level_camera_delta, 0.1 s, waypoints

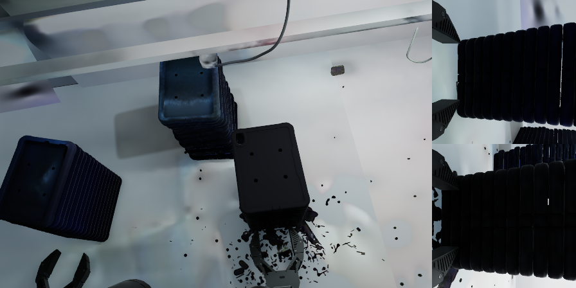R 50 926 130, -8 25 97, 100 0 8, 82. L -529 933 73, 12 31 94, 99 0 -13, 81. Camera 960, -11 92 39, 99 12 0

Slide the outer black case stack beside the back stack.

R501495502502501500499 L500500499499501501499
